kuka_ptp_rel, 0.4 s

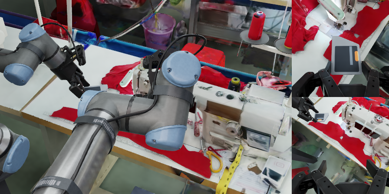R joints -58 -66 -122 -52 107 -22, 398 -128 346, 27 49 -83, 85 -53 -4, 87. L joints -65 -69 -142 -41 65 54, 417 228 168, 41 -27 -87, -55 -83 0, 68. Camera -138 -634 1032, 53 53 -66, 71 -70 0

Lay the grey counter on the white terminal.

R: PTP_REL {A1 3.72, A2 -13.26, A3 4.86, A4 3.43, A5 9.09, A6 -17.21}
L: PTP_REL {A1 -3.68, A2 -0.85, A3 7.64, A4 -16.72, A5 -3.37, A6 21.32}
L: GRIP(40.2)
